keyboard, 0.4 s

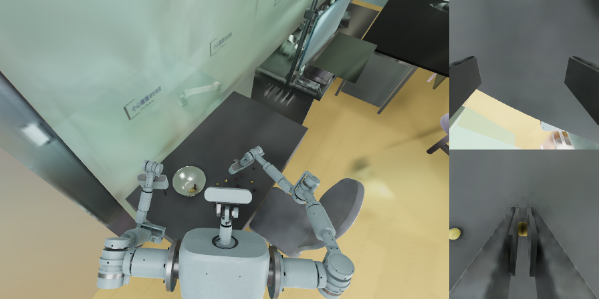R 119 1404 788, -15 96 24, 85 0 53, 8. L -364 1334 591, 0 100 -4, 100 0 -5, 88. Camera 1444, 2 83 56, 100 -3 0

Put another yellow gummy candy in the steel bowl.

R> a90 r48 s52 i4 q7 j4 x8 L> x1
